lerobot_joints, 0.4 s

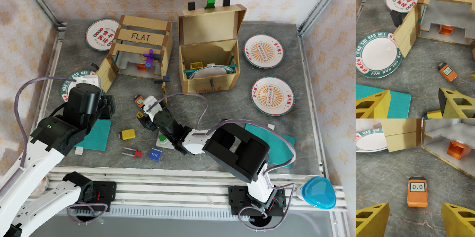R joints 56 120 52 44 12 5, 312 110 50, 66 64 -39, 69 -72 0, 60. L joints -21 59 50 -40 -22 -20, 285 243 193, 69 9 -71, 11 -99 -3, 55. Camera 10 -29 844, 32 2 -95, 3 -100 -1
{"right_j1.pos": 56.1, "right_j2.pos": 119.9, "right_j3.pos": 51.9, "right_j4.pos": 44.5, "right_j5.pos": 11.6, "right_j6.pos": 4.5, "right_grip.pos": 64, "left_j1.pos": -21.2, "left_j2.pos": 59.2, "left_j3.pos": 50.0, "left_j4.pos": -40.4, "left_j5.pos": -21.7, "left_j6.pos": -20.4, "left_grip.pos": 59}

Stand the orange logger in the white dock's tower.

{"right_j1.pos": 55.7, "right_j2.pos": 123.5, "right_j3.pos": 53.6, "right_j4.pos": 46.6, "right_j5.pos": 11.3, "right_j6.pos": 4.4, "right_grip.pos": 63, "left_j1.pos": -21.2, "left_j2.pos": 59.2, "left_j3.pos": 50.0, "left_j4.pos": -40.4, "left_j5.pos": -21.7, "left_j6.pos": -20.4, "left_grip.pos": 58}
